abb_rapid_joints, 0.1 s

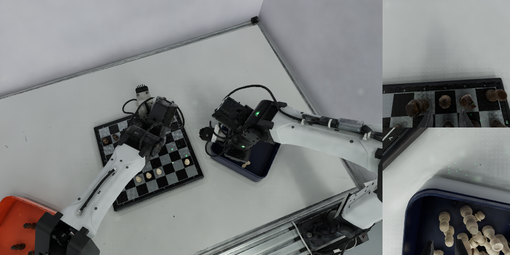R joints 32 104 70 -48 -2 -20, 294 -206 62, 8 11 -99, 79 -61 0, 22. L joints -48 151 134 -37 -30 -35, 487 -8 68, 71 -4 -70, -6 -100 -1, 26. Camera 127 -12 771, 36 -14 -92, -36 -93 0
T_ROB_R: MoveAbsJ [32.1,104.3,69.9,-48.1,-2.4,-19.6], vmax, fine, tool0;
T_ROB_R: g_MoveTo 22.2;
T_ROB_L: MoveAbsJ [-47.7,151.2,134.0,-37.3,-29.7,-34.8], vmax, fine, tool0;
T_ROB_L: g_MoveTo 26.4;

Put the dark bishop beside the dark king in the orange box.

T_ROB_R: MoveAbsJ [32.5,107.3,69.4,-45.4,-2.2,-19.3], vmax, fine, tool0;
T_ROB_R: g_MoveTo 21.4;
T_ROB_L: MoveAbsJ [-47.0,153.7,138.1,-38.5,-28.7,-34.7], vmax, fine, tool0;
T_ROB_L: g_MoveTo 25.8;
